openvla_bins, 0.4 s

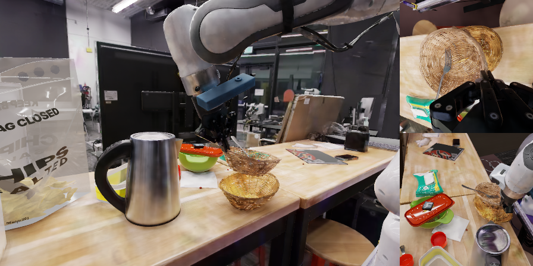R 70 39 558, 35 87 35, -82 47 -34, 4. Camera 323, 4 -98 -17

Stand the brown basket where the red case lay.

155 129 159 131 129 122 1
